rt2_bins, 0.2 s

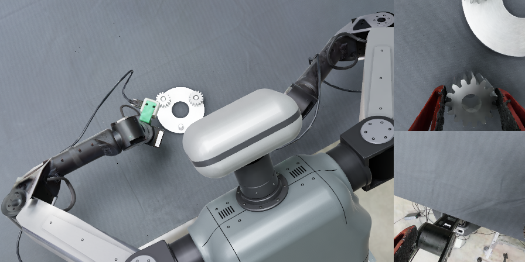R 152 -142 115, -6 27 -96, 19 -94 -28, 92. L 345 111 52, 17 -19 -97, -75 -66 0, 42. Camera 19 142 1368, 20 -11 -97, -50 -87 0

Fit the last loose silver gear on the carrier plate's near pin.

0 128 128 128 128 128 128 0 128 128 128 128 128 128 255
